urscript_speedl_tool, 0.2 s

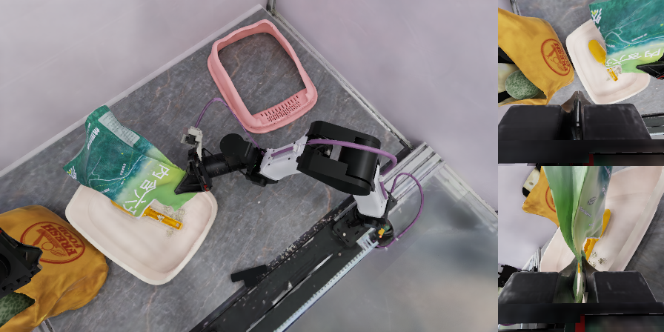R -187 694 136, -96 8 -25, -14 65 74, 7. L -367 472 -16, -32 81 49, 86 3 51, 0. Camera 801, 0 96 27, 100 0 0

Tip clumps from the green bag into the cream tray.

speedl(in_tool([0.026, -0.005, 0.005, 0.03, 0.15, -0.17]), a=5) # right
rq_move(255) # right
speedl(in_tool([0.000, 0.000, 0.000, 0.00, 0.00, 0.00]), a=5) # left
rq_move(255) # left
